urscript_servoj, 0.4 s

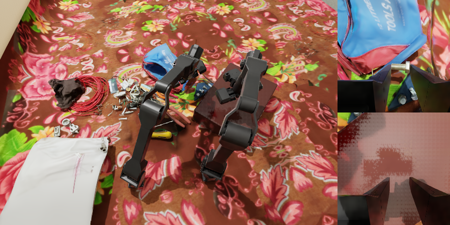R joints -28 93 81 -67 -2 -42, 293 -304 154, 18 -5 -98, 25 -96 9, 28. L joints -33 132 115 -46 -10 -53, 479 -119 91, 47 -9 -88, 31 -91 26, 25. Camera -145 14 844, 49 -2 -87, -8 -100 -2
servoj([-0.4839, 1.6149, 1.4053, -1.1769, -0.0431, -0.7328]) # right
rq_move(172) # right
servoj([-0.5812, 2.2955, 2.0006, -0.8092, -0.1789, -0.9242]) # left
rq_move(181) # left

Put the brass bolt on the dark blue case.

rq_move(168) # right
servoj([-0.7281, 2.5078, 2.2066, -0.8533, -0.2532, -1.2087]) # left
rq_move(199) # left
